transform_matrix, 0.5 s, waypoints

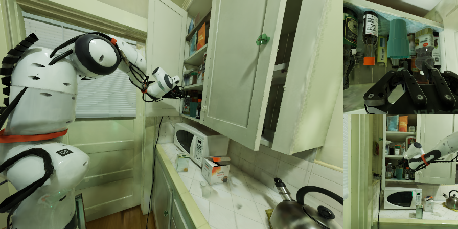R 769 153 540, 90 0 -44, 0 100 1, 36. Camera 59 -418 496, 71 69 -13, 70 -71 7
matrix: -0.444 0.001 0.896 0.769 0.008 1.000 0.002 0.153 -0.896 0.008 -0.444 0.540; gripper: 0.036

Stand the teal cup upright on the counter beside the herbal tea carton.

matrix: -0.468 0.004 0.884 0.796 0.006 1.000 -0.001 0.156 -0.884 0.005 -0.468 0.541
